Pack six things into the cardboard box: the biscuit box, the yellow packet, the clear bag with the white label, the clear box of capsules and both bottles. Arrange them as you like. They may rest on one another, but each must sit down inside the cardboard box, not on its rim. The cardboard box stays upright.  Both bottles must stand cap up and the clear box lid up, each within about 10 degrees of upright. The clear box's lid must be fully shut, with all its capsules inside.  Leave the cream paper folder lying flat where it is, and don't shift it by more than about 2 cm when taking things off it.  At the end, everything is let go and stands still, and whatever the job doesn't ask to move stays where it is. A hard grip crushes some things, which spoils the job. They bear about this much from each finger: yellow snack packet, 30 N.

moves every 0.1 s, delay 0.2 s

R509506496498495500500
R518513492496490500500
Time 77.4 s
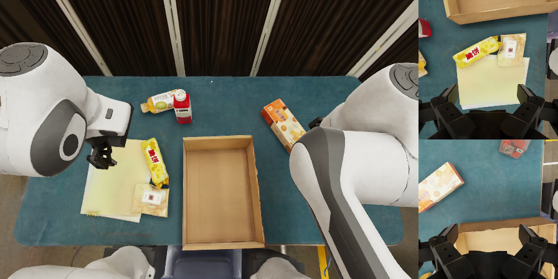C569 R565639291502600500492500400085e556556172 L441642299501600499493499400085e431555182

R529521489494484499500
R538528486491480499500
R530524489492485499500
R531526491491484500500
R534528493491482499500
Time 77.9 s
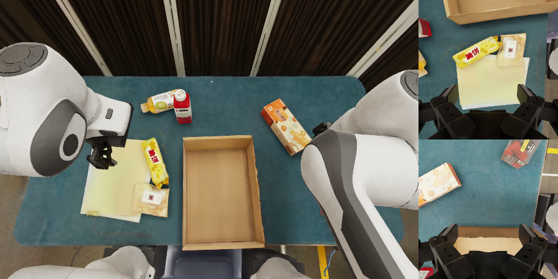C569 R573644288502600496509496401085e557555173 L441642299501600499493499400085e431555182

R528523495493486499500
R532526494492485500500
R536528493491482500500
R530523495493486500500
R532525493493485500500
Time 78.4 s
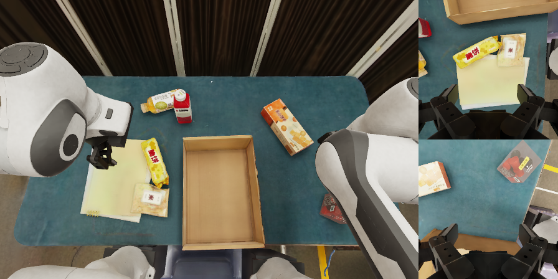C569 R582650284503599488529488405085e560553178 L441642299501600499493499400085e431555182

R535527490492482501500
R529522492494486500500
R531525489493485501500
R533527485492483501500
R527523488493486501500
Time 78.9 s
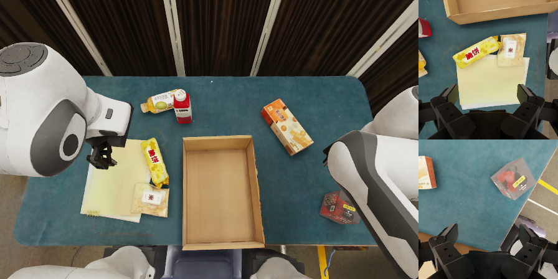C569 R592657281504598481546481413085e562551183 L441642299501600499493499400085e431555182

R528527485493485502500
R530530482492482502500
R525525485493486502500
R526529482492485502500
R528531482492483503500
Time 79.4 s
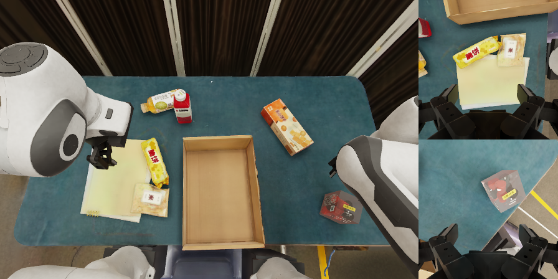C569 R601664275505596474563477426085e564550188 L441642299501600499493499400085e431555182

R524527485493486502500
R523529486493487503500
R521528488494487502500
R521527489494487502500
R519525489494489502500
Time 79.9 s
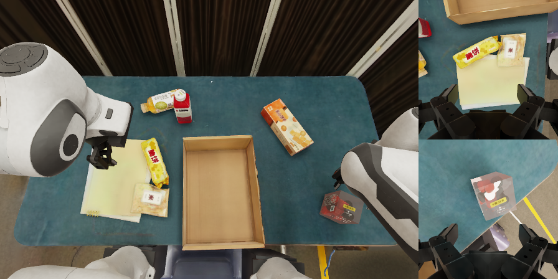C569 R608671270506595468576475440085e565549194 L441642299501600499493499400085e431555182

R516523491495491502500
R514521493495492501500
R512519495496493501500
R511518496496494501500
R511517496497494501500
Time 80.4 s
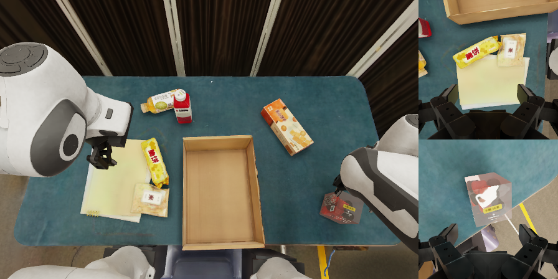C569 R611677267507593464582474449085e567548201 L441642299501600499493499400085e431555182

R512516497497494500500
R512515497497494500500
R511513497497496500500
R509511498498497500500
R509508498498498499500
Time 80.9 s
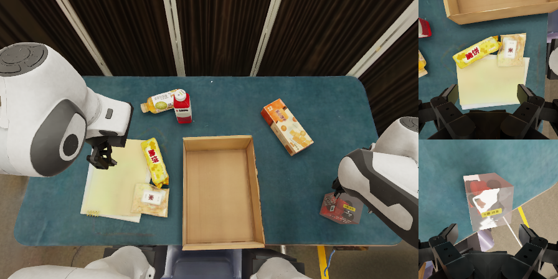C569 R612680267507592463585475454085e567548204 L441642299501600499493499400085e431555182

R509507499
R509506499
R508506499
R508506499
R506505500
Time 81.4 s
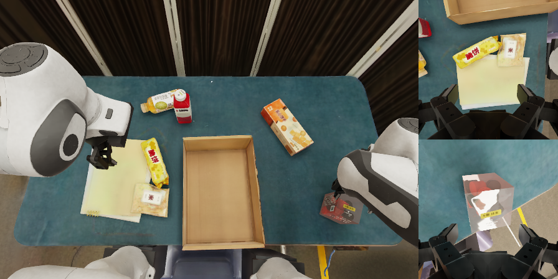C569 R613681266508592462586474455085e568548206 L441642299501600499493499400085e431555182

R504503500
R502501500
hold
R499498500
R499498500
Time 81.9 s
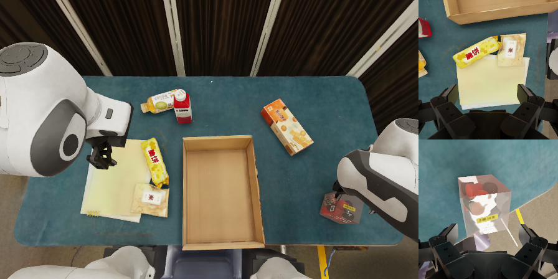C569 R615683266509592461586473456085e568548209 L441642299501600499493499400085e431555182

R498498500
R498498500
R498498500
R498498500
R498498500
R498498500
R498498500
R498498500
R498498500
R498498500
R498498500
R498499499
R498499499
R498500498
R498501498
R498501497
